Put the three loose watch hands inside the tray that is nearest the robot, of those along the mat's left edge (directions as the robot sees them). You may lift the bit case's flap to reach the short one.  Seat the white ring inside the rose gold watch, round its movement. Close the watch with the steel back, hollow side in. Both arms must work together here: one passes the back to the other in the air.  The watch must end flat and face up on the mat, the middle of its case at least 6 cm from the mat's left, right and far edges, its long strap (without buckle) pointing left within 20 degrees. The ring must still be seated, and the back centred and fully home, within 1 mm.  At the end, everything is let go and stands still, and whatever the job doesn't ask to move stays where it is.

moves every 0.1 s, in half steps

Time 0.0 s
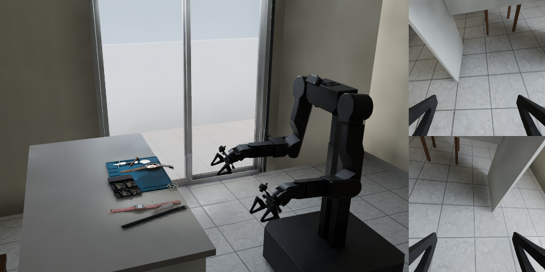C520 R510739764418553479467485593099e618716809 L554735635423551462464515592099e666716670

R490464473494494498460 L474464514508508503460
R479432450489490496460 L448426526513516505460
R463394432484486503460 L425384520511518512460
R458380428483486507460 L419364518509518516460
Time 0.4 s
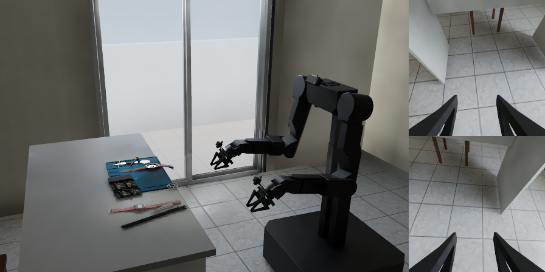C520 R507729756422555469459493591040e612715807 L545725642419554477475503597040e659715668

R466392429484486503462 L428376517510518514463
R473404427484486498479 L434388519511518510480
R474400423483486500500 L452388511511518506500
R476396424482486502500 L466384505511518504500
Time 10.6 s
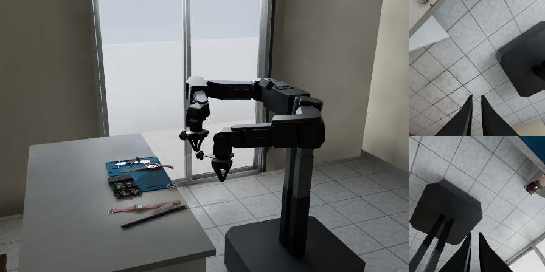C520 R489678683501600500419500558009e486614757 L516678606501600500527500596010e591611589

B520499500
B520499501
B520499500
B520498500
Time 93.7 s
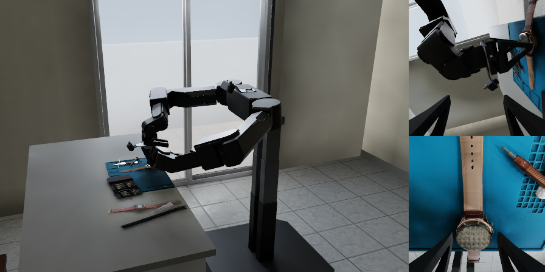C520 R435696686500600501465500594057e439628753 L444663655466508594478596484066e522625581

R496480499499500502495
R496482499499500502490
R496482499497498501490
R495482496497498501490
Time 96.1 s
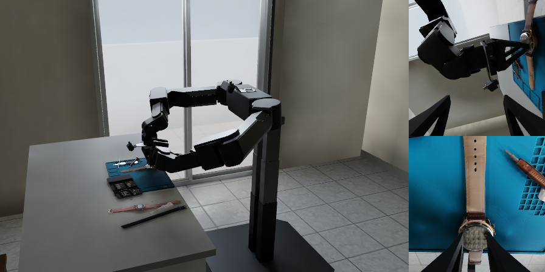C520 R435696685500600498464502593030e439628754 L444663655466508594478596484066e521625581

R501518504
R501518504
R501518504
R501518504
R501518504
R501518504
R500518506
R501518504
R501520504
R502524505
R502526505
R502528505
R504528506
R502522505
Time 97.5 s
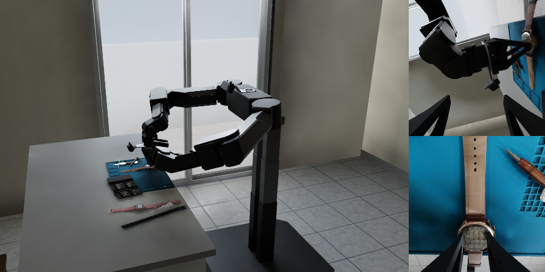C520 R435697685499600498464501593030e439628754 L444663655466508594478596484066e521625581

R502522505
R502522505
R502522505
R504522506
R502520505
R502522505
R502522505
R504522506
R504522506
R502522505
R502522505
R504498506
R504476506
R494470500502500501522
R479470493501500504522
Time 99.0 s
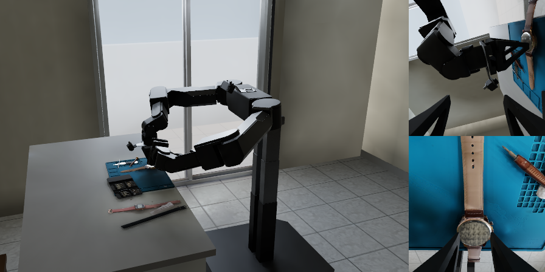C520 R436696686501600500464501593040e439627754 L444663655466508594478596484066e521625581

R466482488501500503512
R461496484
R462498487
R477504494
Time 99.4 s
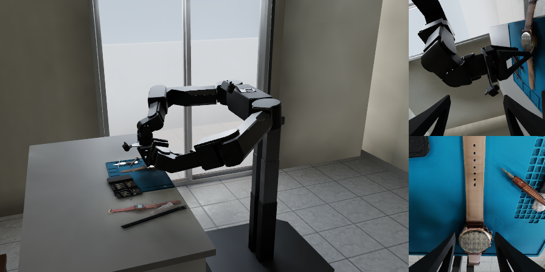C520 R431695684502600500464501593052e439625752 L444663655466508594478596484066e521625581

R489508496
R495512496
R497514497
R499520497
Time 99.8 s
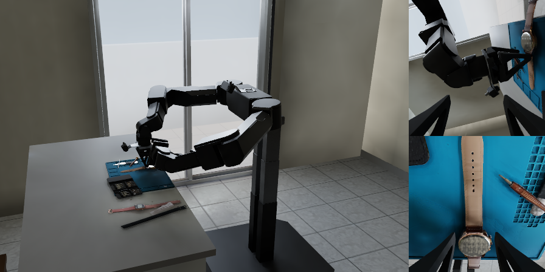C520 R430696684501600499464501593052e439625751 L444663655466508594478596484066e521625581

R501524498
R499522497
R499516497
R499508497
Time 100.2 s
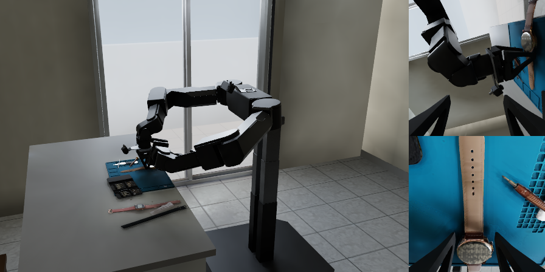C520 R430699684501600500464501593052e439627751 L444663655466508594478596484066e521625581

R499506497
R499506497
R499506497
R499506497
R503504499
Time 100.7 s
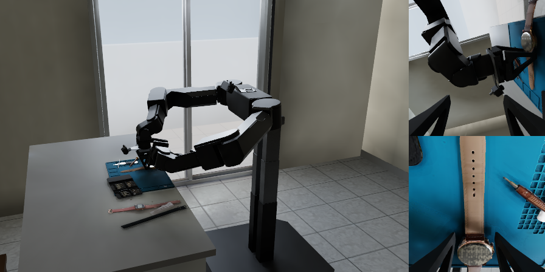C520 R430699684501600500464500593052e439627751 L444663655466508594478596484066e521625581

hold
hold
hold
R500500500500500500495
R500500500500500500495
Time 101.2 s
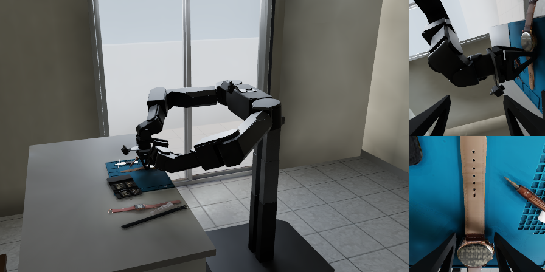C520 R430700683501600500464500593048e439627751 L444663655466508594478596484066e521625581

R500500500500500500490
R500500500500500500490
R500500500500500500490
R500500500500500500490
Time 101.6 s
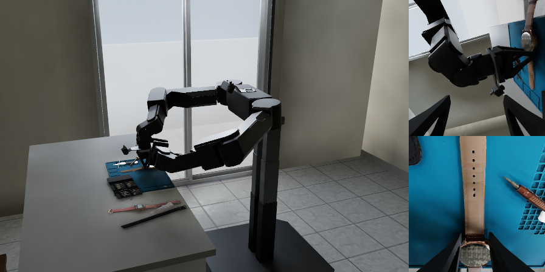C520 R430700683501600500464500593035e439628751 L444663655466508594478596484066e521625581

R500500500500500500490
R500500500500500500495
R500500500500500500495
R500500500500500500495
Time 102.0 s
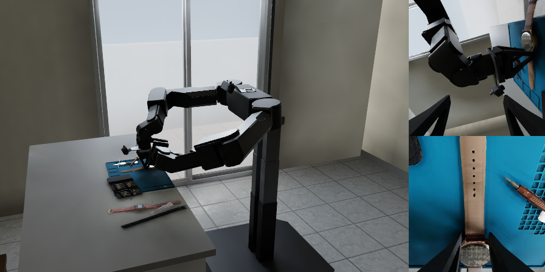C520 R430700683501600500464500593035e439627751 L444663655466508594478596484066e521625581

R500500500500500500505
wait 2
R501456498
R501412498
R493394489480498501500
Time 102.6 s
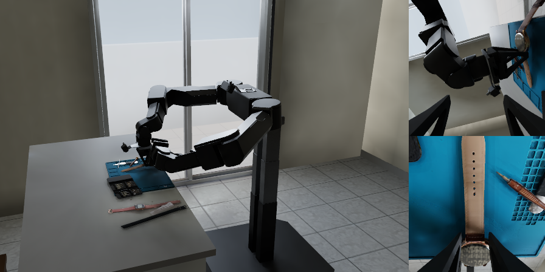C520 R430693683502600500465501593035e439624752 L444663655466508594478596484066e522625581

R494398481462494499500
R500420494458496492500
R500430500461500490500
R509436488462498488500
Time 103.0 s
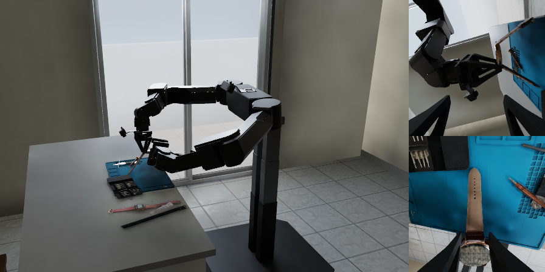C520 R429679680505597477463523590035e439623762 L444663655466508594478596484066e522625581

R509436480461494490500
R505454485460496492500
R503470492461498490500e510570550
R504482499462498488500e512584549
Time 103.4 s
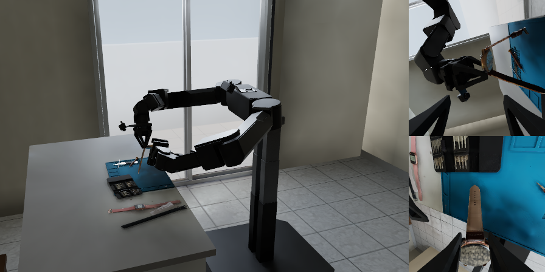C520 R431671675514585449462552577035e441634771 L444663655466508594478596484066e522625581

R503482497461498490500
R503476497460496492500
R501472496461496490500
R501478496463498491500e523578523
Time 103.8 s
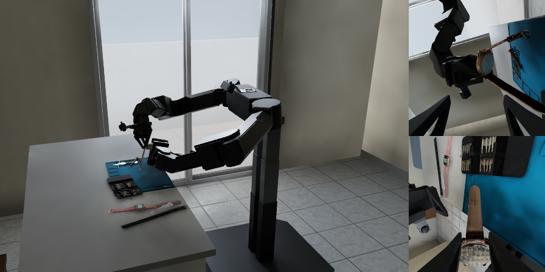C520 R432669672520570431463570561035e443647777 L444663655466508594478596484066e522625581

R497480497463500491500e529584515
R499482491461498490500
R504478484461496490500
R502478484461496490500
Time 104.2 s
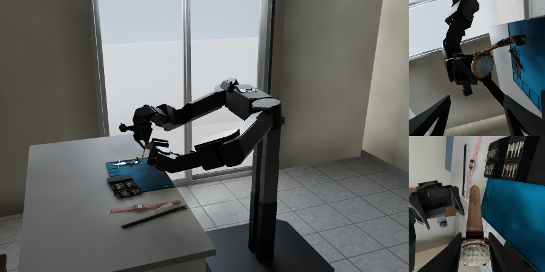C520 R433667670525548416465585539035e449662780 L444663655466508594478596484066e522625581

R498482489462498488500e535580485
R498486489462498486500e539584476
R500482483459498490500
R494486494479500494500
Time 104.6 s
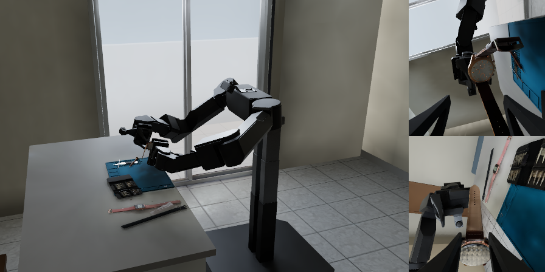C520 R434665666531522407470595513035e456678776 L444663655466508594478596484066e522625581

R492484497479500493500
R494476494469498493500e531552467
R496488492476500491500e533554463
R498494489476500491500
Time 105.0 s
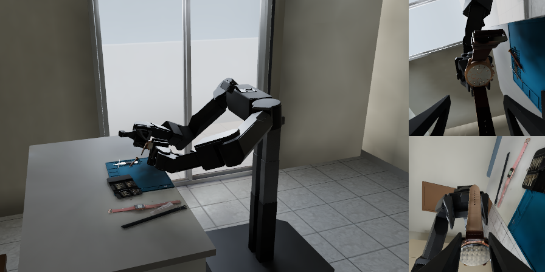C520 R435663664533504406476597495035e462687770 L444663655466508594478596484066e522625581

R496480494470498495500
R488484498477500494500
R496494499489500494500e518524474
R494492504e512514485
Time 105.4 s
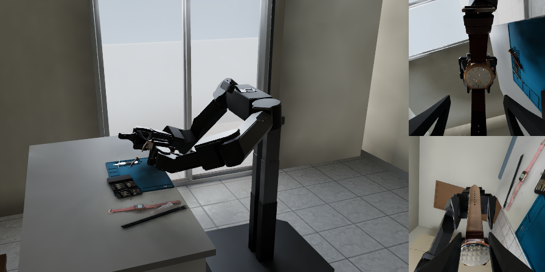C520 R434662663534492406478596484035e465692766 L444663655466508594478596484066e522625581

R494484504
R498486506
R497486508
R494490506
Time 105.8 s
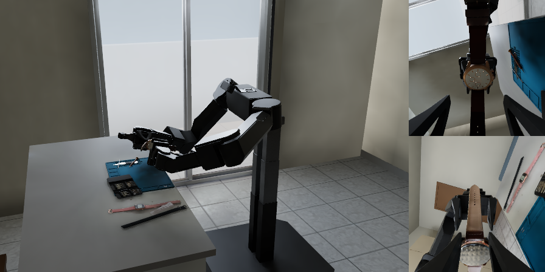C520 R434662663533491406478596483035e466692765 L444663655466508594478596484066e522625581

R494494504
R497494501
R499496502
hold
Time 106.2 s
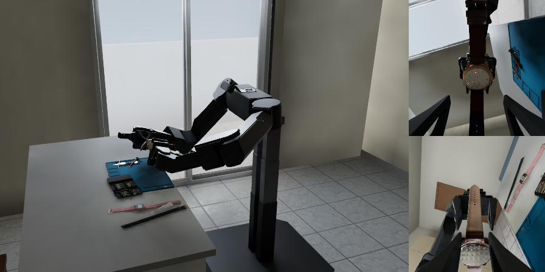C520 R434662663533491406478596483035e466693765 L444663655466508594478596484066e522625581

hold
hold
hold
hold
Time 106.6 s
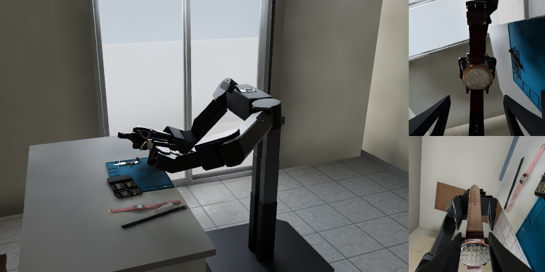C520 R434662664533491406478596483035e466693765 L444663655466508594478596484066e522625581

hold
hold
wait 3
L493502519
L487504536
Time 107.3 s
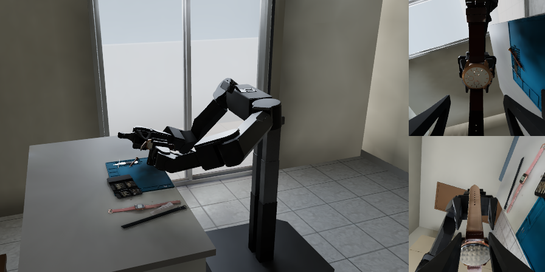C520 R434662664533491406478596483035e466693765 L443663656465508593478596484066e521625582

L489506549
L492506546
L496506535
L501504522
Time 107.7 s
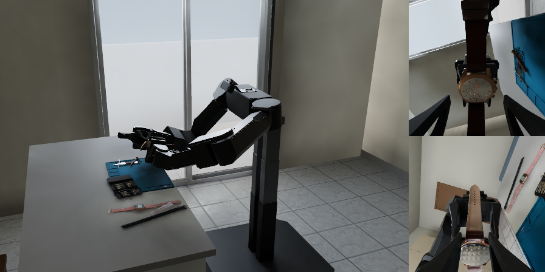C520 R434662664533491406478596483035e466693765 L441663662465508593478596484066e516625585

L501502520
L501504522
L499502525
L501504526
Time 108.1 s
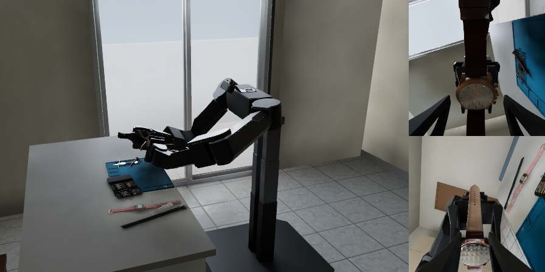C520 R434662664533491406478596483035e466693765 L440664665465508593478596483066e515625586

L501502522
L501504522
L502502518
L503502514
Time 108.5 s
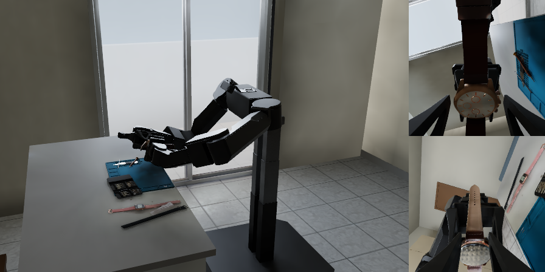C520 R434662664533491406478596483035e466693765 L439664667465508593478596484066e513626587

L504500508
L504500506
L504500506
L504500506
L504500506
L502500505
L503500503
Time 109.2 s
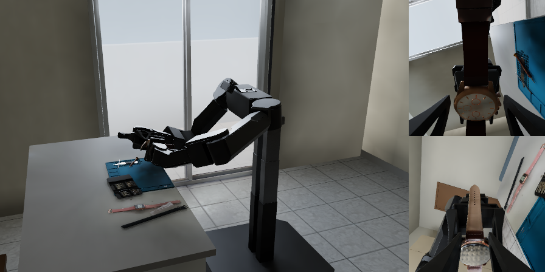C520 R434662664533491406478596483035e466693765 L439664668466508594478596484066e513626587

hold
hold
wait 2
L500500500500498500495
L500500500500500500495
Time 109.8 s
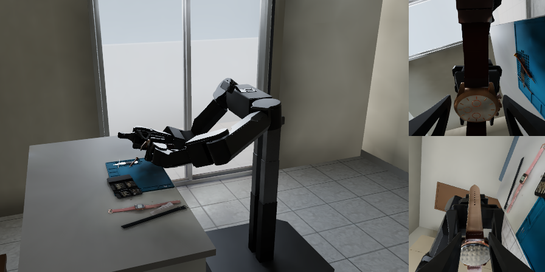C520 R434662664533491406478596483035e466693765 L439664669466508594478596484063e513626587

L503500499498500499490
L497500497500498500490
L499498497500500500490
L499500497500500500490
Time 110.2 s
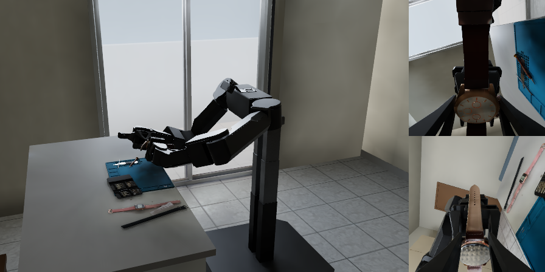C520 R434662664533491406478596483035e466693765 L440664669466508594478596484050e513626587

L499500497500500500490
L497500497498500499495
L497500497500498500495
L497498497500498500495
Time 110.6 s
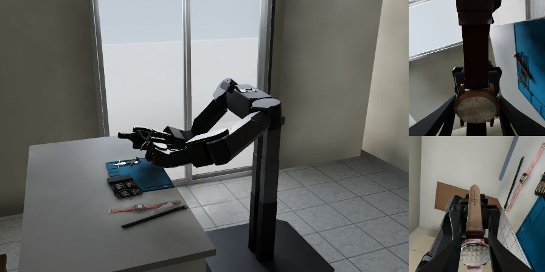C520 R434662664533491406478596483035e466693765 L440664669466508594478596484050e513626587

L499498497500500500505
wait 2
R500500500500500500516
R500500500500500500516
R500500500500500500510
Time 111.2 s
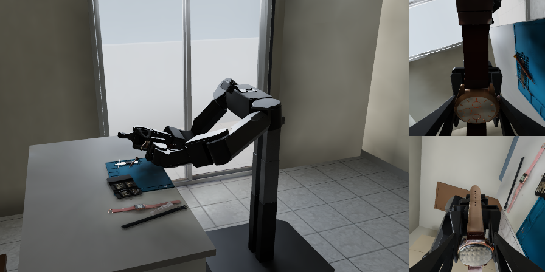C520 R434662664533491406478596483049e466692766 L440664669466508594478596484050e513626587

hold
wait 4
R492504529502500501500
R482506557503500503500
R473508569505502504500
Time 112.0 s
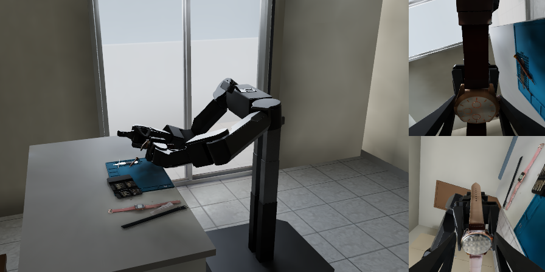C520 R431662670534493406477596484049e465691769 L440664669466508594478596484050e513625587

R478506562512504515500e501492543 L503498492498492487500
R491504550518504528500e497482544 L508496484499484472500
R492498550520506533500 L519480481500484470500
R492500557524506534500 L520474480500484470500
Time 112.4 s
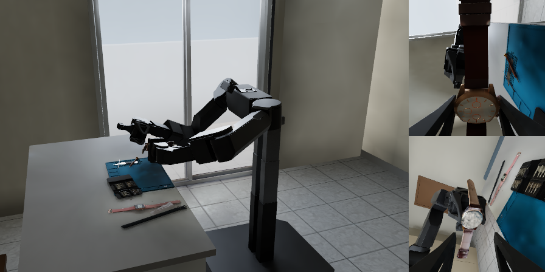C520 R428663681529509405461592497049e465688779 L440665665458517589501598482050e516621585

R493494555523504536500 L521480484500486470500
R497492550523502536500 L520482486499486472500
R494496551523502536500e487444565 L518484485500484470500
R494496551523502536500e490440569 L516480485500484470500
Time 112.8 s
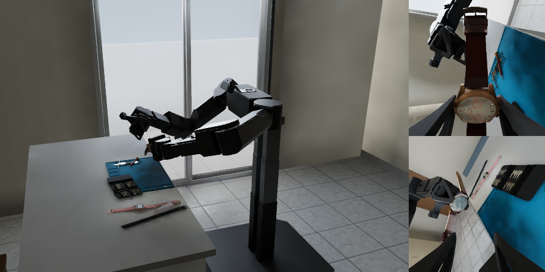C520 R426662692522530407440579511049e463679791 L442664662452528583528595484050e521615583

R491500554526504535500 L517482487499484472500
R494498551522504533500 L516482486499484472500e527476491
R495498549522504533500 L516484486500486470500e526478492
R494498553524504534500e504442559 L511478487501484473500
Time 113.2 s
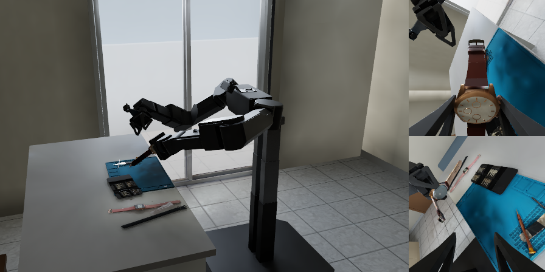C520 R423662701510546412426563524049e463672800 L445665659451540578551585488050e525610582

R494496553524502534500e504438559 L507474488499484474500
R492498557526504535500 L509476488499484472500
R494498551523504532500 L506482489499482472500
R497500550525502532500 L505486491499484472500
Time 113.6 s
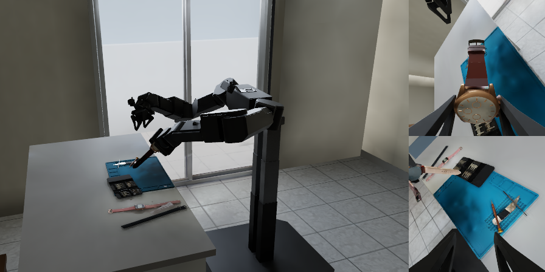C520 R420661713492562422414535536049e465661811 L447662656452552571572569498050e527604583

R494496551524504534500 L503490491498484471500
R494496553522504533500e520450545 L497490490498484471500
R494498551523502532500e522450544 L492488493498484471500
R492500557526504533500 L488488491496482471500e487484512
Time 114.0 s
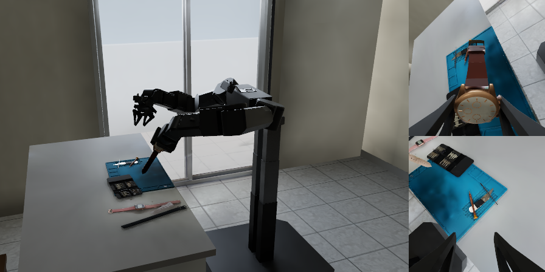C520 R417661724473569433410507543049e469653819 L449662655459564565587548507050e525599585

R500498530515502518500 L488490493495482473500e484488514
R508500507505498504500 L484486498501482475500
R505504498 L480504527498484471500
R503504497 L467510550496482471500
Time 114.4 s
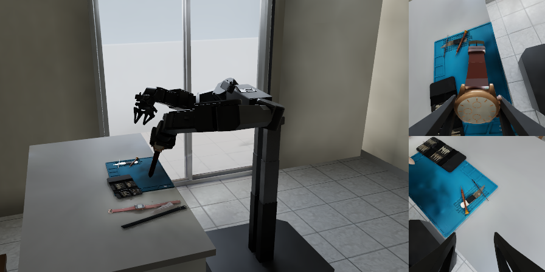C520 R417660727469570436410500544049e471651821 L448663658467573560594527520050e521597588

R503504497 L477508541497492484500e454502528
R503504497 L478516537496494488500e458516521
L473528539502484482500
Re501488504 L476540551501490479500
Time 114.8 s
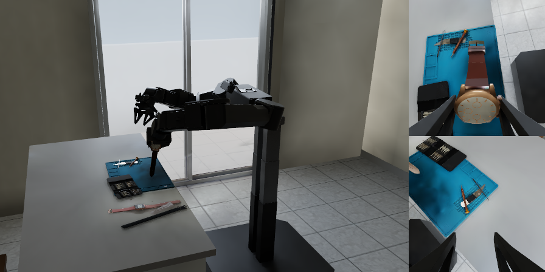C520 R417661727469571436410500544049e471651822 L444665665470577556595517527050e512598594

Re501486504 L484548558500492477500
R503500503 L479558546499486474500
R501498504 L486562533498490476500e452546527
L490570533498496487500e458560517
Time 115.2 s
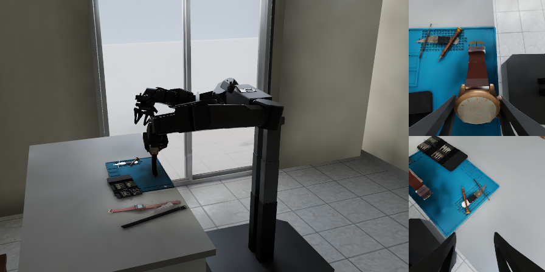C520 R417661726470571436410500543049e470649822 L440675675479581554594502534050e500602602

L489570532502498494500
L496560524
L497566514486500491500
L500574506476498489500
